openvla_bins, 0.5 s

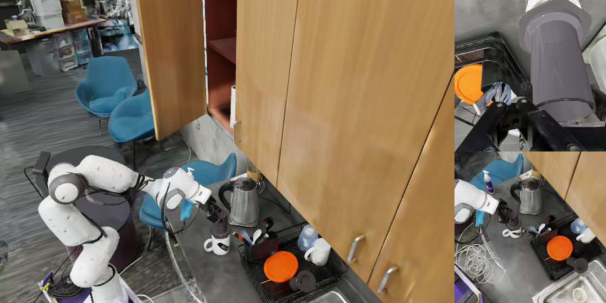R -32 298 1517, 58 63 51, -10 -57 82, 64. Camera 1341, 0 -82 -57

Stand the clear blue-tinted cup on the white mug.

126 135 133 128 128 128 69
